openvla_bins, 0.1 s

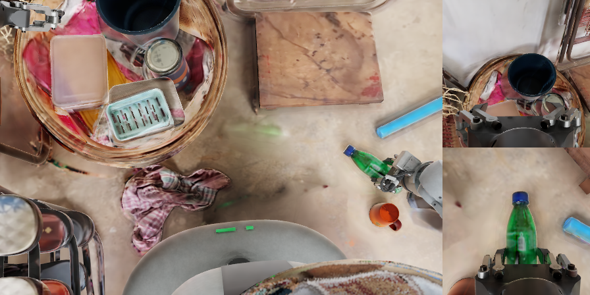R 416 61 1223, -13 -4 99, 59 -80 4, 51. L -309 -232 760, 12 -35 93, 97 23 -4, 97. Camera 1230, 0 -25 -97

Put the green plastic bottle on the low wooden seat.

128 128 128 129 128 128 92 128 128 128 128 128 128 255
